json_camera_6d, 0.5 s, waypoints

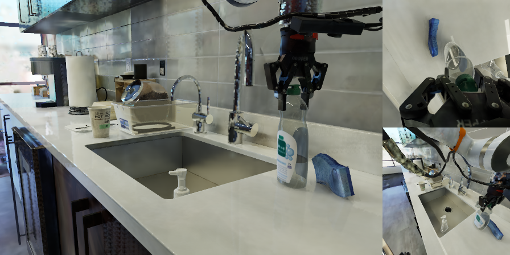R 223 -47 680, 0 98 20, -97 4 -22, 51. Camera 431, 0 -98 -19
{"arm": {"position": [0.223, -0.047, 0.680], "rotation": [0.229, 0.191, -0.955, -0.973, 0.044, -0.225], "gripper": 0.051}}

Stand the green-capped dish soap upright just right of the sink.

{"arm": {"position": [0.224, -0.085, 0.672], "rotation": [0.220, 0.187, -0.957, -0.975, 0.041, -0.217], "gripper": 0.011}}
